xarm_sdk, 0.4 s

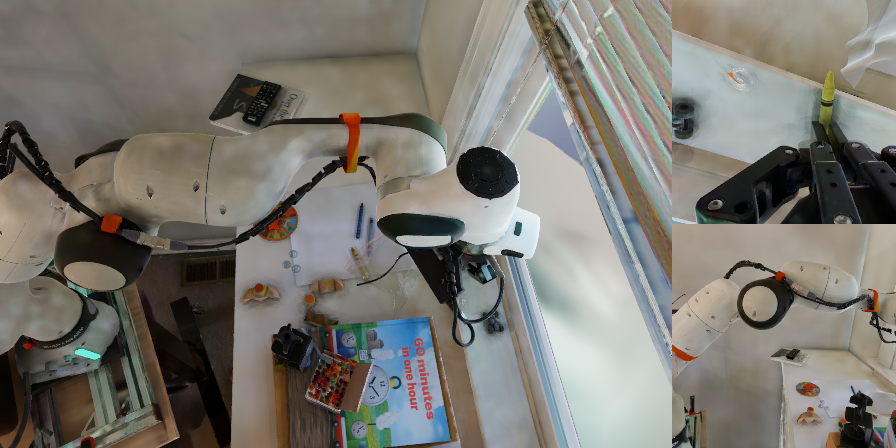R 757 -288 90, 20 -2 -98, 0 100 -2, 7. Camera 405 -465 850, 20 41 -89, 90 -43 1
arm.set_servo_cartesian([757.1, -288.3, 89.5, -178.7, 11.4, -179.5])
arm.set_gripper_position(67)

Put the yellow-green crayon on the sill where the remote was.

arm.set_servo_cartesian([763.9, -285.8, 90.5, -179.7, 11.9, -178.6])
arm.set_gripper_position(3)
